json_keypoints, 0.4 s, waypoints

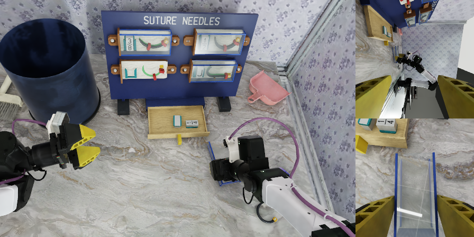R 315 -253 36, 51 11 -85, 20 -98 0, 70. L 306 130 199, 29 -96 0, 1 0 100, 85. Camera -1 2 841, 51 -11 -85, -4 -99 11
{"right": {"points": [254.6, -265.5, 138.1, 306.5, -208.4, 35.8, 324.4, -296.9, 35.3]}, "left": {"points": [271.5, 244.6, 199.2, 306.6, 129.7, 251.4, 305.6, 129.6, 146.5]}}

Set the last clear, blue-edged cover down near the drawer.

{"right": {"points": [248.6, -270.1, 131.1, 300.2, -220.5, 27.4, 315.5, -295.6, 27.4]}, "left": {"points": [271.6, 244.6, 199.0, 306.7, 129.7, 251.3, 305.5, 129.7, 146.1]}}
